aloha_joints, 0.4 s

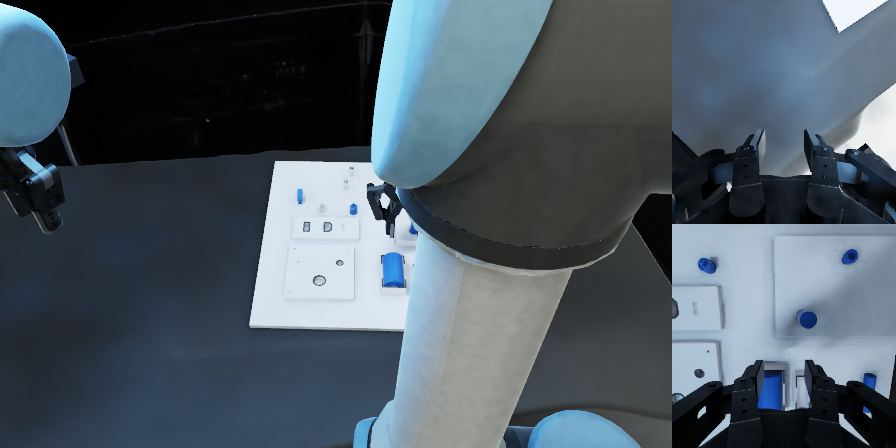R joints -192 -84 129 -135 -90 -1, 443 -209 79, 1 -1 -100, -19 -98 0, 37. L joints -205 -117 117 -90 -89 18, 328 247 311, 0 2 -100, -69 -72 -2, 36. Camera -124 0 723, 67 -11 -73, -16 -99 0
[-3.578, -2.042, 2.042, -1.566, -1.552, 0.321, 0.42, -3.354, -1.464, 2.249, -2.361, -1.575, -0.022, 0.44]

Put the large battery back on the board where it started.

[-3.578, -2.042, 2.042, -1.566, -1.552, 0.321, 0.42, -3.311, -1.532, 2.361, -2.399, -1.570, 0.021, 0.44]
